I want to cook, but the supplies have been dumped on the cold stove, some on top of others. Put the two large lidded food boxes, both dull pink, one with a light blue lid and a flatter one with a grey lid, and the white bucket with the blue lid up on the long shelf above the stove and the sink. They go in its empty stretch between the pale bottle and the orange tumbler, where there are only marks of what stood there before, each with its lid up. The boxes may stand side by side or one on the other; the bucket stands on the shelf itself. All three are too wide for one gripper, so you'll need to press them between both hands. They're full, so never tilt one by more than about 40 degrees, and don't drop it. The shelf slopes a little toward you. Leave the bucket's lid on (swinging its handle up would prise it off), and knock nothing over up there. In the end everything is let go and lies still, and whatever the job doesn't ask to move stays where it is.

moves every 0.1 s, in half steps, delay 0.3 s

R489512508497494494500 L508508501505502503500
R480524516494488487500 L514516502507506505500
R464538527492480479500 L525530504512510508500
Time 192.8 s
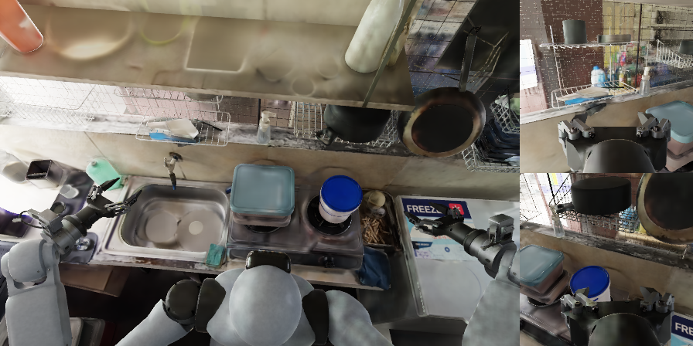C558 R623685340474559577595499532090e578637220 L405684358546527585588499452090e393700214

R455548532492474475500e528502511 L531536505516512509500e505524493
R443558536491466471481e537502516 L541546505518514511481e505534493
R434560542492458469481 L543552505519512515481
R432562540494456468464 L548550506519512515464
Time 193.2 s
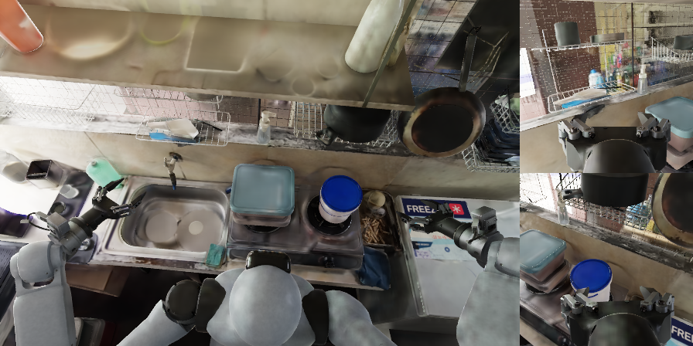C558 R618692345474567570589488544090e579636223 L410689359550522584585509447090e393704214

R434562538497456470474 L546548506519512515473
R435558536499456472462 L544548506521512515461
R433558534501454473474 L544546506521510515473
R426558529506452479485 L548550506521510515484
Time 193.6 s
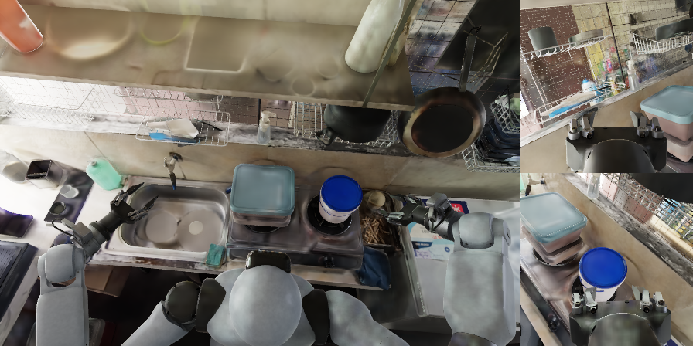C558 R605704353471575559566470569052e586635229 L418699361555516582578527443053e394711213

R421558526511452484500 L552552507521510515500
R416556521517452495500 L554554509519508513500
R414552517523452502500 L556554508518508511500
R414548509526456510500 L558550508518508511500
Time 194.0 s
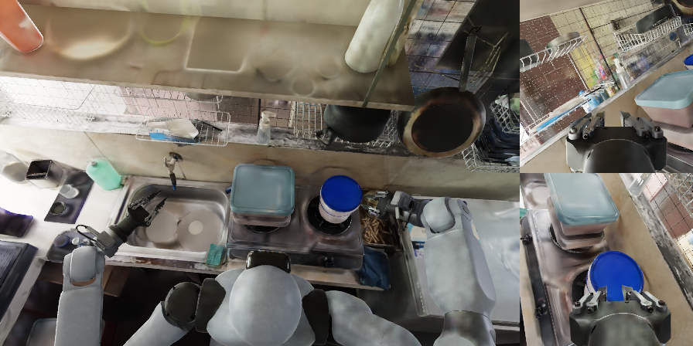C558 R591716360466578553532457584027e594636236 L427709363559510580569546444026e394716213

R415542503527458516500 L557548510518508509500
R422542497527466516500 L559548510516508509500
R426540497527472514500e600594501 L559552512514508512500
R428536492528478511500e594604490 L562550516513508514500
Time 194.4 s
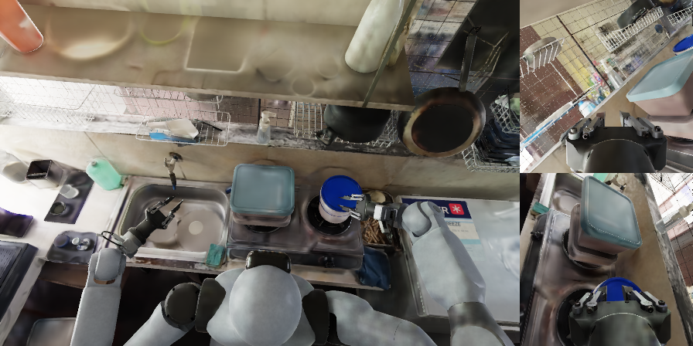C558 R573725363445565552506440580027e608644239 L438720365561505579561560449026e393720215

R432526494532484511500 L564548517513508514500
R439528488528492509500 L566546519513510516500
R445530489528498509500 L565548521511510518500
R452536504527502514500e548578510 L565548523510510523500
